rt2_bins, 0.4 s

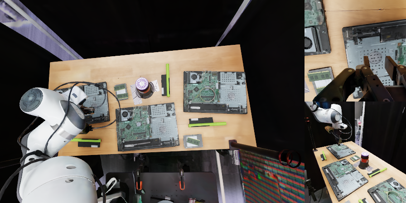R 446 442 150, -1 5 -100, -15 99 5, 32. Camera 424 58 861, 16 10 -98, 13 -99 -8

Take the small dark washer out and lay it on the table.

0 132 164 119 127 127 135 161
